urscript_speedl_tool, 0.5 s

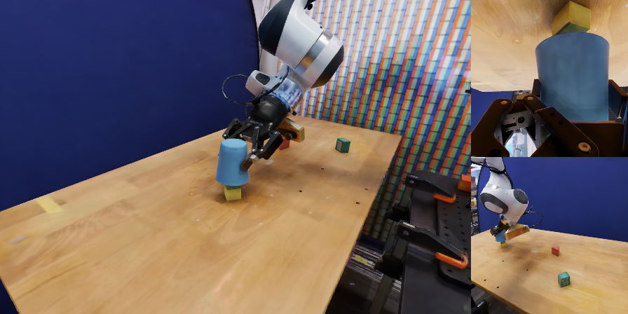R 1 238 498, -57 64 -52, 67 0 -74, 69. Camera 330, 1 41 91, 100 -3 0

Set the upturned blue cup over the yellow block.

speedl(in_tool([0.039, 0.001, 0.032, 0.00, 0.00, 0.00]), a=5)
rq_move(174)
